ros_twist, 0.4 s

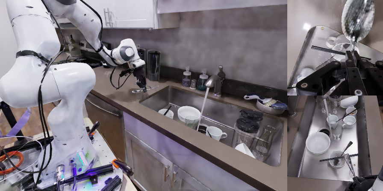R 504 192 59, 16 -33 -93, 81 59 -7, 6. Camera -17 -500 467, 52 72 -46, 80 -60 -2

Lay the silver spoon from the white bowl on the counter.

twist: {linear: {x: 0.045, y: 0.273, z: -0.032}, angular: {x: 0.58, y: 0.19, z: -0.51}}
gripper: {position: 0.000}
